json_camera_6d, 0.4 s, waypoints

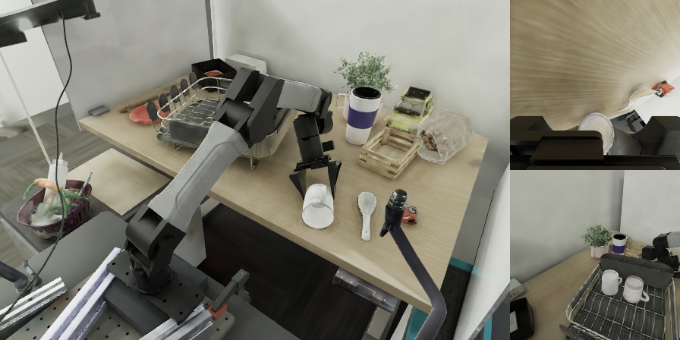R 152 64 806, 24 97 6, 90 -20 -37, 63. Camera 784, 1 -79 -61
{"arm": {"position": [0.152, 0.064, 0.806], "rotation": [0.351, -0.142, 0.926, 0.905, -0.203, -0.374], "gripper": 0.063}}

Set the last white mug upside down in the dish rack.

{"arm": {"position": [0.128, 0.004, 0.779], "rotation": [0.238, -0.366, 0.900, 0.952, -0.098, -0.291], "gripper": 0.022}}
